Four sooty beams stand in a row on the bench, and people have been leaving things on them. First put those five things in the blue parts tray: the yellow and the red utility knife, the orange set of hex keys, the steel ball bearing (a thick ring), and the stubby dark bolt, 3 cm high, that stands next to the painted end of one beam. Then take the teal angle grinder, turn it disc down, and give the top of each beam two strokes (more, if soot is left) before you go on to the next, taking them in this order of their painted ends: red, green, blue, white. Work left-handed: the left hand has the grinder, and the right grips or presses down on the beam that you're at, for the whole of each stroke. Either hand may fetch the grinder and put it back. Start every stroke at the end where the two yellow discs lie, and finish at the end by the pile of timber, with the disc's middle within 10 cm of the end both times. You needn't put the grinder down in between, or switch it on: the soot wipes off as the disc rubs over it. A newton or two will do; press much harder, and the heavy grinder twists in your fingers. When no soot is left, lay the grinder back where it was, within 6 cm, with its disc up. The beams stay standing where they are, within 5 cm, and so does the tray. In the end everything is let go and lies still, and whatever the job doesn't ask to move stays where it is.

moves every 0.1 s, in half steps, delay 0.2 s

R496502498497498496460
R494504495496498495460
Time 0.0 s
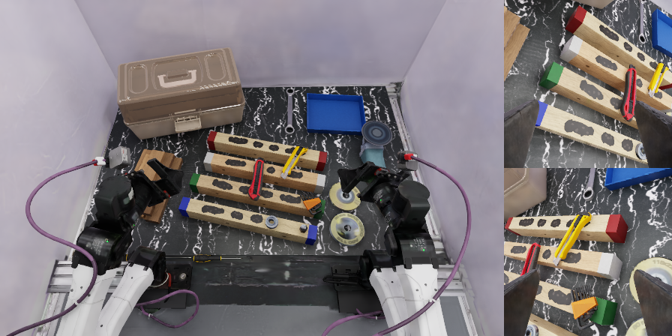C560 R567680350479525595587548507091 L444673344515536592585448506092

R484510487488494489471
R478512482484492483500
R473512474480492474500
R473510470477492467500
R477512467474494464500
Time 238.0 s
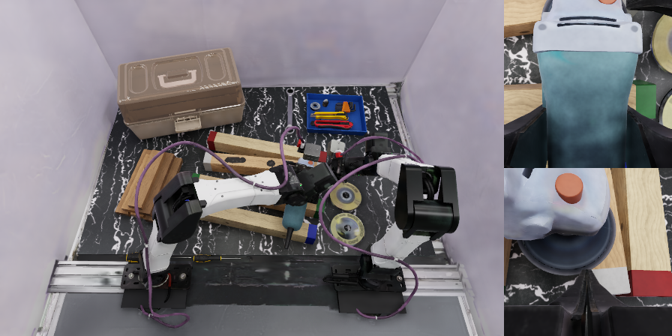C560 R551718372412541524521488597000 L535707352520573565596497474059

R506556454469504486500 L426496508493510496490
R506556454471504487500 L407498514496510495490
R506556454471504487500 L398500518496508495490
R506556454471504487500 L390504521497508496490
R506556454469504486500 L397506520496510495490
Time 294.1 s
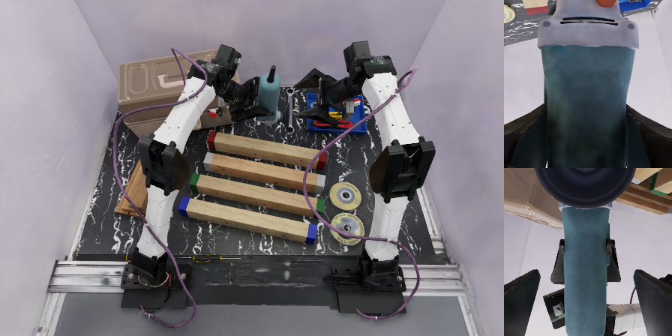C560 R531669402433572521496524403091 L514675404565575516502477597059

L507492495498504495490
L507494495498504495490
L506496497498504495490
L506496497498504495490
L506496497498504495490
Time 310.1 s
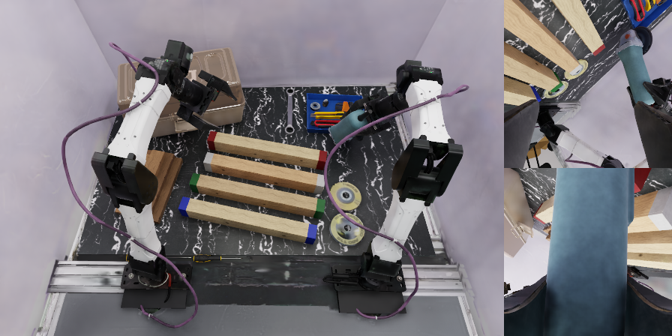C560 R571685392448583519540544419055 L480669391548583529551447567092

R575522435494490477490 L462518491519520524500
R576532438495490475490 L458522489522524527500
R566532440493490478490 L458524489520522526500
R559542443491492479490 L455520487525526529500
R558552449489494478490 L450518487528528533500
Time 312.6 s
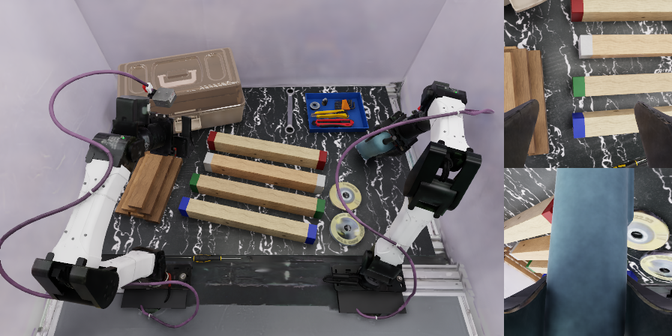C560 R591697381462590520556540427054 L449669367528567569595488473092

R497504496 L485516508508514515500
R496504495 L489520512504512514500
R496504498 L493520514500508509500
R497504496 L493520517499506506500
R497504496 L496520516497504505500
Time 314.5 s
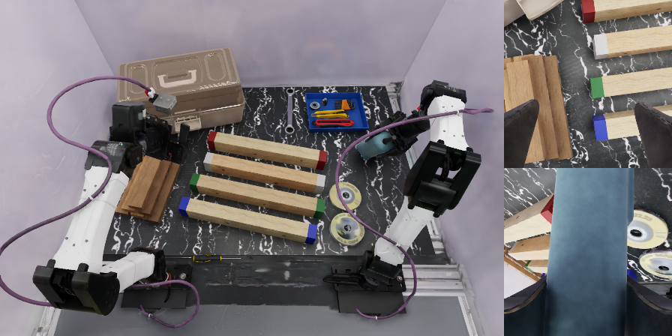C560 R591697381462591519556539427054 L446671368528565571593499465092

R550518538556486453490
R559518547560484446490
R568518556566482440490
R576518567572484436490
R583516578577484432490
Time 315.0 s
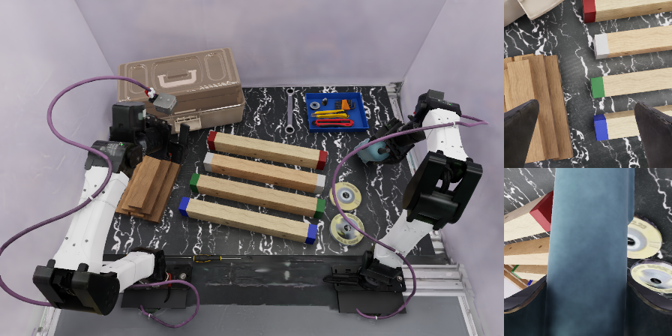C560 R589701377467591526562542434054 L446671368527565571594499465092

R590512586580486429490
R595506595582488426490
R597500599583490424490
R598490597583492424490
R596476593583494424490
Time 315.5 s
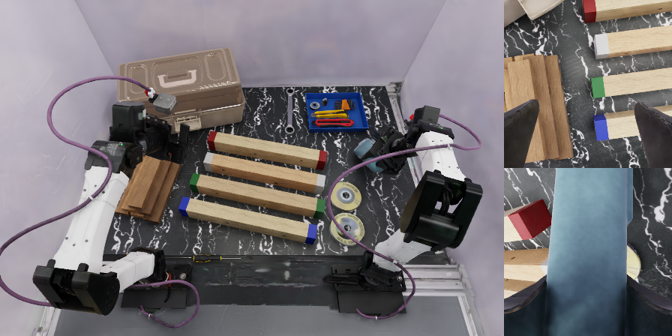C560 R590708374477588542575544450054 L445671368527565571594500465092

R595464591585496425490
R595454591586496423490
R597446594589496420490
R595438598581500427490
R595430599573504434490
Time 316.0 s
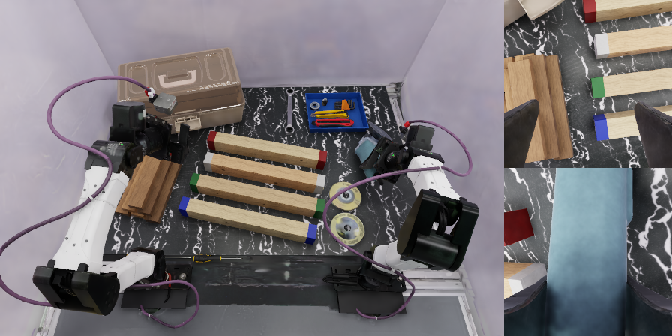C560 R592714372485581557585540466054 L445671368527565571594500465092

R591424598566508442490
R588418598562512447490
R587416598560512450490
R585416597562512451490
R586416595561512453490
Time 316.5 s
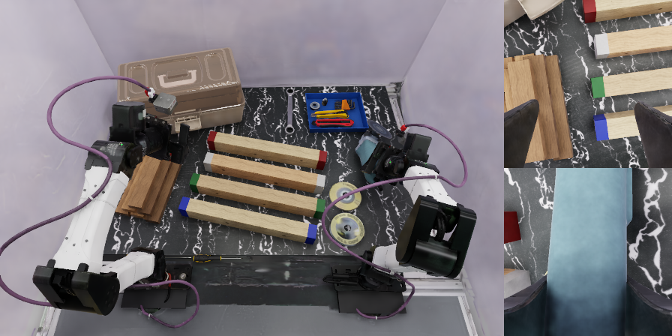C560 R593717372489577563590535473054 L445671368527565571594500465092

R581414595560514455490
R577412595558514458490
R572410595558514463490
R566410594556514466490
R560408588565506462490
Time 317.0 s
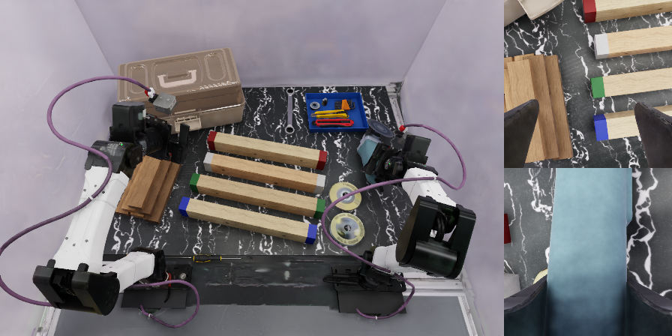C560 R595718372493576564592529475054 L445671368527565571594499465092

R553408584574498458490
R543414577580490456490
R536414573581484454490
R528426567574478458490
R523438560569476459490
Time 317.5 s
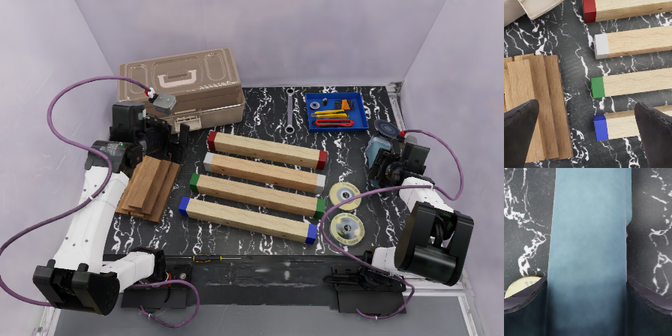C560 R600721371505572570595518475054 L446671368527565571594499465092

R518452552562474463490
R512466542559472465490
R506484532549472471490
R499500524541472478490
R495498527533476485490
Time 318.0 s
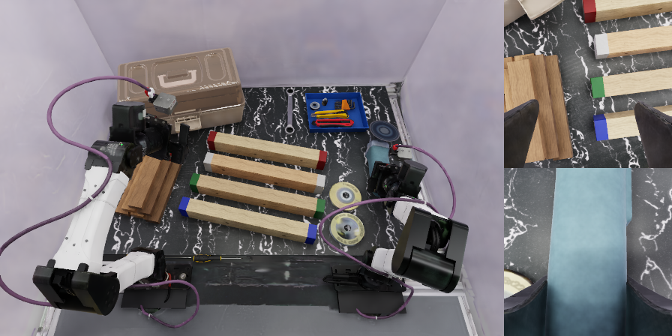C560 R602726368507561579599505488054 L446671368527565571594499465092

R485514515521480495490
R477530501509482500490
R476530499505484503490
R479542489497490505490
R482554479489496508490
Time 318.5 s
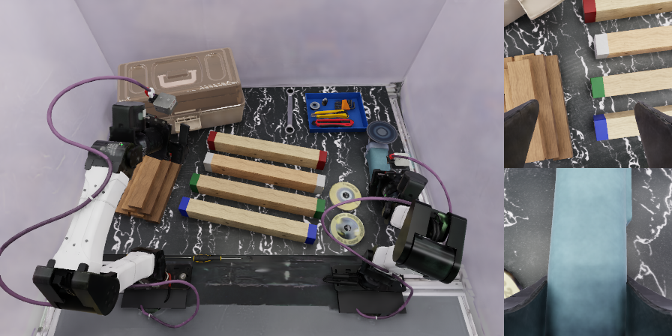C560 R604729367506553585600497495054 L446671368527565571594499465092

R483562473484500510490
R482562470484500510490
R481560472483500511490
R479558471483500511490
R479556471483500511490
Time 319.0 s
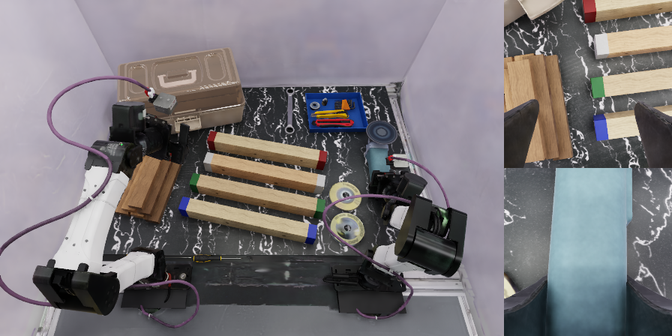C560 R604730367506552585600496496054 L446671368527565571594499465092

R479554471485500512490
R479554471485500512490
R479554471485500512490
R479552471483500511490
R480546474483498511490
R480542474483498511490
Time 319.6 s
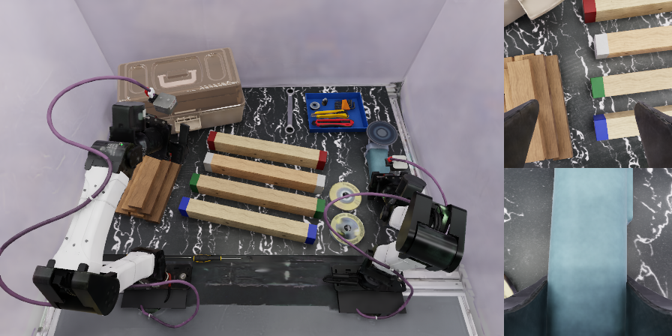C560 R604732367506552585600496495054 L446671368527565571594499465092

R483542473483498511490
R478522486490492511490
R471502499497486510490
R472504497497488510490
R474504498497488510490
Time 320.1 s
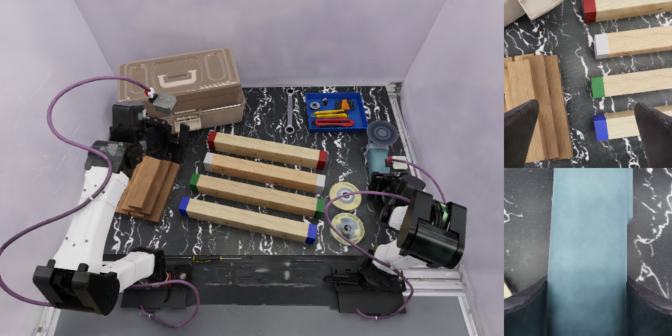C560 R604732367506551586600496495054 L446671368527565571594499465092

R475504496495488509490
R475504496495488509490
R475504496497488510490
R475504496497488510490
R475504496495488509490
R475504496495488509490
R477504497495490509490
R478504500498490508490
R479504500499490506490
R479504500499490506490
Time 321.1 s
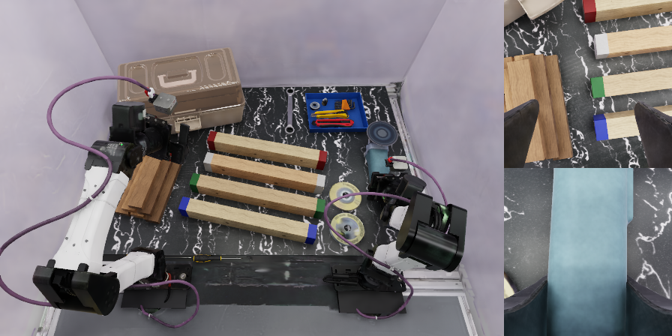C560 R604732367505552585600497495054 L445671368527565571594499465092

R479504500499490506490
R481504501499490506490
R481504501499492506490
R482504500500492504490
R484504501500494504490
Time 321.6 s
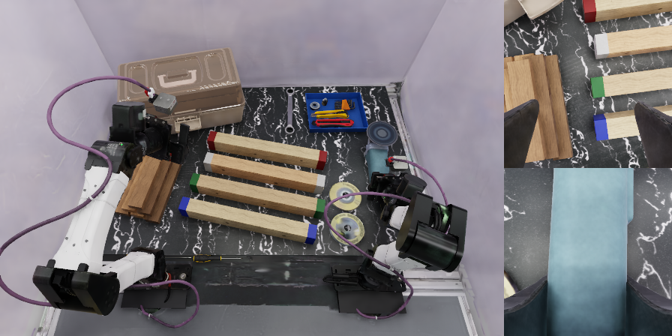C560 R604732367504553585600498496054 L445671368527565571594499465092

R487504500
R491504500
R493504501
R494504499
R494504499
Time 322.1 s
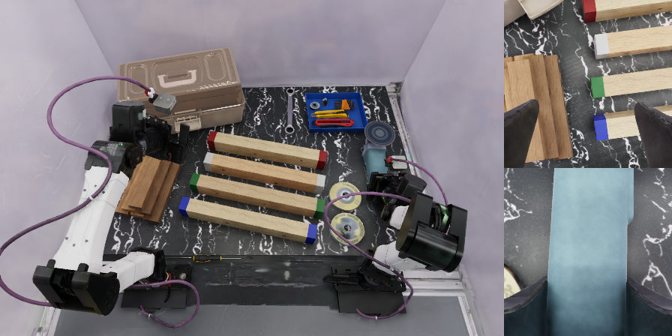C560 R602732367502553585600499499054 L445671368527565571594499465092

R494504499
R494504499
R496504500
R498504499
R499504497
R502504496
R502504496
R502504496
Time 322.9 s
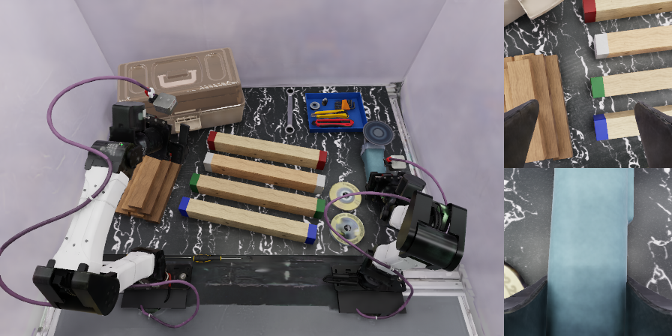C560 R601732367500552585600500500054 L445671368527565571594499465092

R502504496
R502504496
R502504496
R502504496498500499529
R502504496498500499529
R502504496498500499527
R528504494497514492500
R535504494497518492500
R535504494497518492500
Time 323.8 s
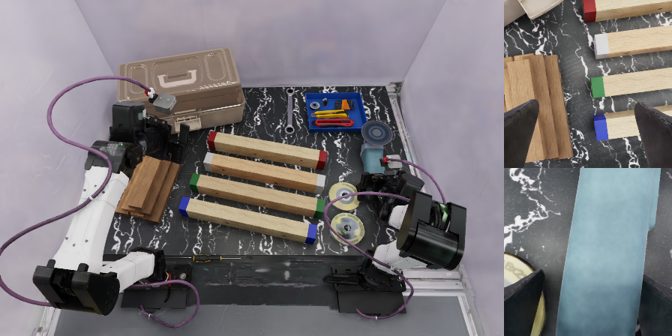C560 R597732368491551585600504508082 L445671368527565571594499465092

R535504494497518492500
R535488494497518492509
R532474494497516492509
R531438496496516491507
R530404502496514491500
R534376522491514491500
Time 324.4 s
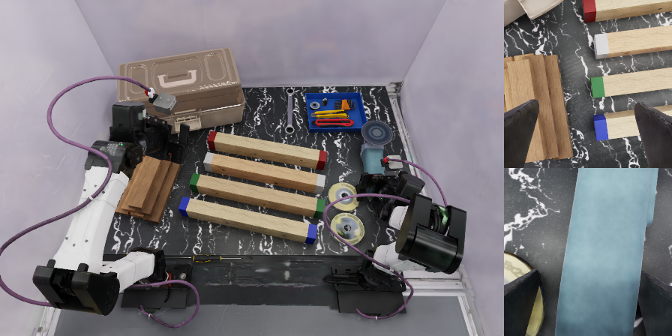C560 R597731367492552585600504507090 L445671368527565571594499465092

R535366537485514490500
R532384537470514493500
R523404533460512495500
R521430520462514496500
R522454509465514493500
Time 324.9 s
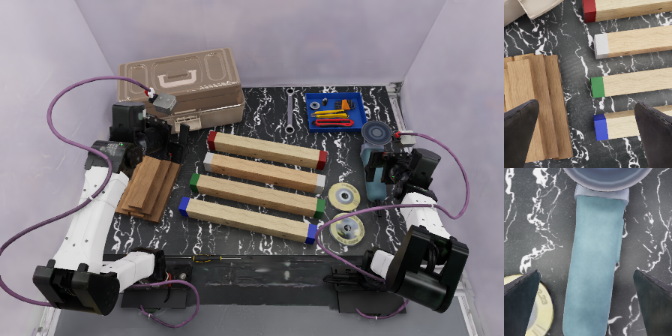C560 R599707374494554584600502506091 L445671368527565571594499465092

R520480492474514493500
R521490491483514493500
R523488494491512491500
R523480503499512488500
R527474509502510488500
